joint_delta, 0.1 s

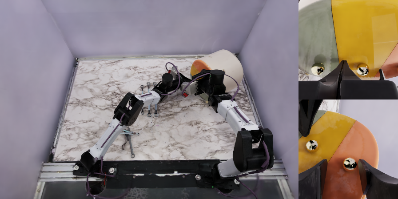R joints 10 87 60 0 -10 -100, 469 -223 204, 83 33 -46, 40 24 89, 53. L joints -37 158 119 39 24 -91, 501 -206 104, 48 -88 -1, 1 0 100, 0. Camera -150 -16 954, 52 7 -85, 9 -100 -3

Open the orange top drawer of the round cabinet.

R500503504518495495499 L497506518484500500500
